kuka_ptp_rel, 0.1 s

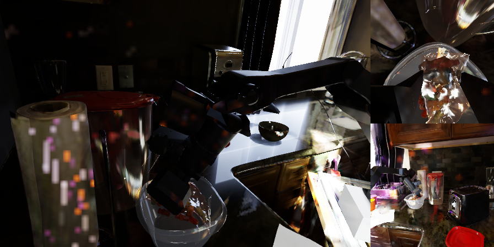R joints 34 138 127 -53 17 31, 497 279 94, 50 0 -87, -1 -100 0, 51. Camera 357 598 374, 31 -88 -36, -94 -35 5

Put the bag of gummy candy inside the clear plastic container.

PTP_REL {A1 0.02, A2 0.31, A3 -1.38, A4 1.38, A5 0.03, A6 -0.06}
GRIP(35.6)
